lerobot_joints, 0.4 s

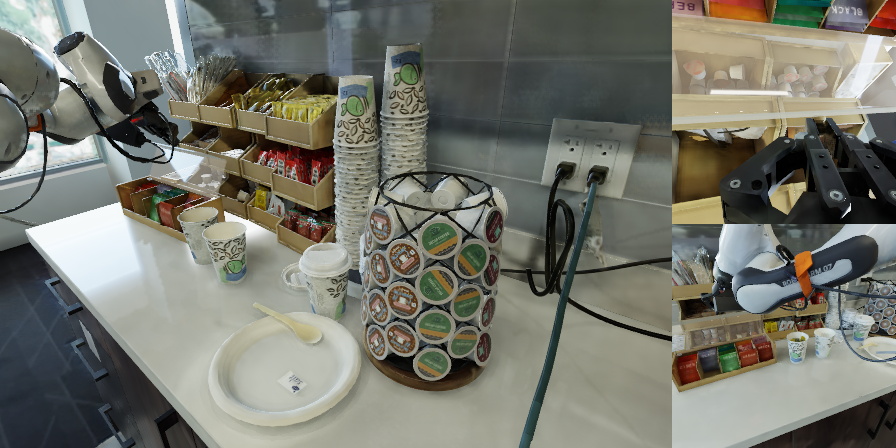R joints 15 58 6 -48 -28 148 44, 910 275 227, 70 5 -71, 12 98 18, 15. Camera 38 -473 453, 86 29 -42, 30 -95 -4
{"j1.pos": 15.0, "j2.pos": 57.7, "j3.pos": 6.3, "j4.pos": -47.9, "j5.pos": -28.0, "j6.pos": 147.6, "j7.pos": 44.3, "grip.pos": 17}

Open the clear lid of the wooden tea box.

{"j1.pos": 15.1, "j2.pos": 57.8, "j3.pos": 6.3, "j4.pos": -47.6, "j5.pos": -27.8, "j6.pos": 147.4, "j7.pos": 44.1, "grip.pos": 34}
